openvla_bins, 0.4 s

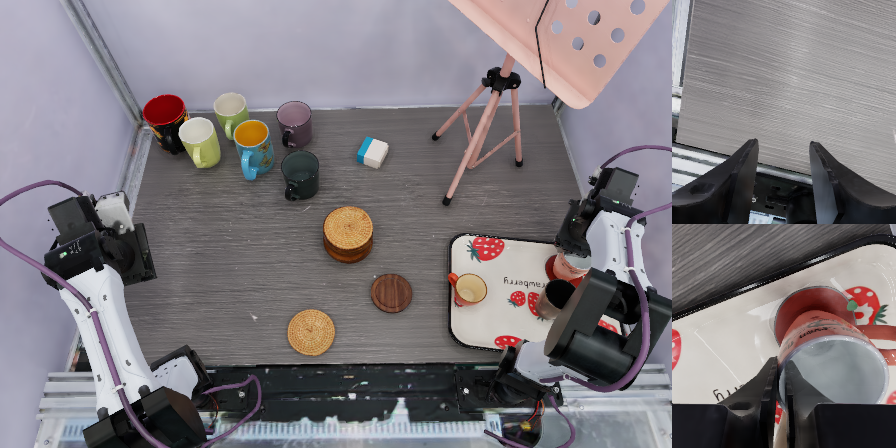R 476 48 958, 24 10 97, 87 41 -26, 6. L -364 92 853, -11 2 99, 96 -25 12, 38. Camera 951, -2 -50 -86

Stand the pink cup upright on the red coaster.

128 129 128 128 129 128 99 128 128 128 128 128 128 112
